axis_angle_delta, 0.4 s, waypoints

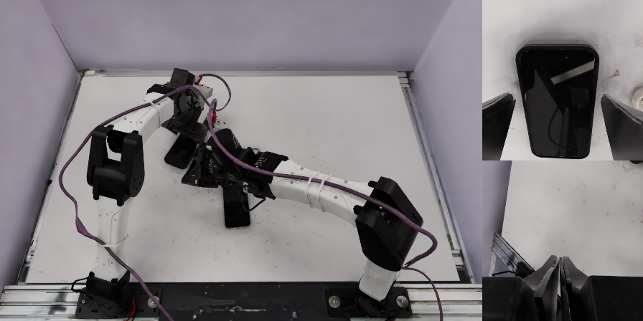R 258 135 170, 40 73 -56, 29 -68 -68, 0. L 483 164 30, 35 -15 -92, -43 -90 -1, 85. Camera -153 1 944, 51 0 -86, 0 -100 -1

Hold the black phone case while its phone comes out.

right position: 0.0 -0.1 0.0; rotation: 0.34 0.90 -0.28 0.3
left position: -0.4 0.1 -1.3; rotation: 0.26 0.97 -0.01 2.4; gripper: 8.6
